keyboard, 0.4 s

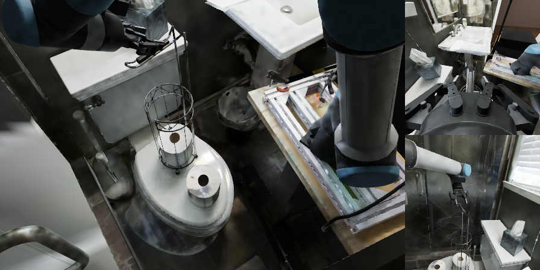R -125 453 571, 55 59 59, 72 2 -70, 58. Camera 1162, 0 84 55, 100 0 0

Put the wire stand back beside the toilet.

> d8 f13 w10
